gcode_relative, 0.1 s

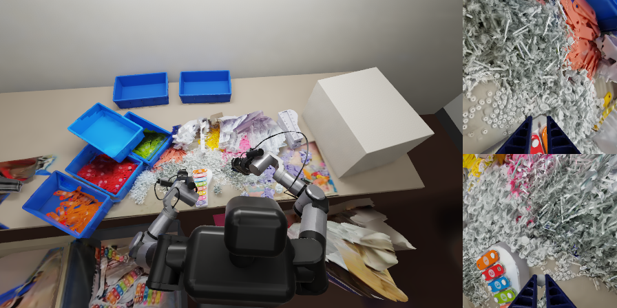R 489 28 113, 31 46 -83, -31 -78 -54, 10. L 434 311 107, 60 30 -75, 80 -8 60, 16. Camera -49 38 1284, 48 0 -88, 4 -100 2

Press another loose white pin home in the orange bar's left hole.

T1 G91 G1 X-0.3 Y6.7 Z0.1 A-0.1 B-1.7 C2.2 S0.0
T2 G91 G1 X-4.8 Y9.2 Z0.0 A-2.8 B0.0 C2.9 S16.4
